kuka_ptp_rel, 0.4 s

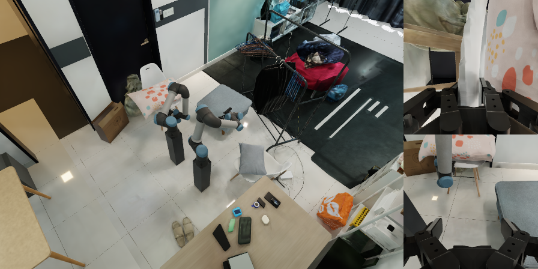R joints -191 -77 113 -104 -39 -118, 499 -17 760, -9 81 -57, 99 10 -1, 82. L joints -153 -20 119 -98 32 -270, 265 767 417, 9 100 -1, 1 1 100, 19. Camera -817 -1176 2728, 39 45 -80, 75 -66 0

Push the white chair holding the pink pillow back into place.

R: GRIP(82.4)
L: PTP_REL {A1 0.63, A2 -0.32, A3 -2.48, A4 2.79, A5 0.63, A6 0.00}
L: GRIP(0.0)
